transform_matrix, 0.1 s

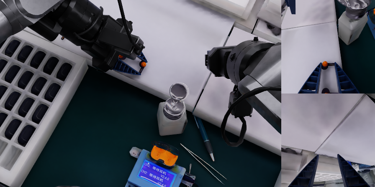R 542 -30 114, 44 29 -85, -52 86 3, 44. L 455 132 61, 9 -72 -69, -99 3 -15, 29. Camera 146 -20 861, 29 14 -95, 43 -90 0
right matrix: -0.736 -0.516 0.438 0.542 -0.427 0.856 0.291 -0.030 -0.525 0.027 -0.851 0.114; gripper: 0.044
left matrix: -0.130 -0.988 0.086 0.455 -0.695 0.029 -0.718 0.132 0.707 -0.153 -0.690 0.061; gripper: 0.029

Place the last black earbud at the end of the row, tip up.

right matrix: -0.737 -0.516 0.437 0.542 -0.428 0.856 0.290 -0.030 -0.524 0.026 -0.852 0.114; gripper: 0.045
left matrix: -0.130 -0.988 0.086 0.455 -0.693 0.028 -0.720 0.130 0.709 -0.153 -0.688 0.058; gripper: 0.045
